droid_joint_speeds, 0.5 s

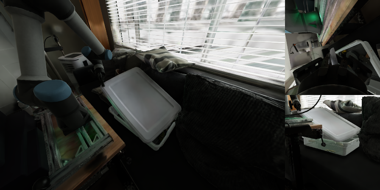R joints -149 -62 115 -86 -122 -102, 270 169 502, -33 -82 -48, 30 39 -87, 13. Camera 40 -546 905, 53 59 -61, 72 -70 -6

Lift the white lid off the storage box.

[0.03, 0.11, -0.19, 0.12, 0.07, 0.05, 1.00]
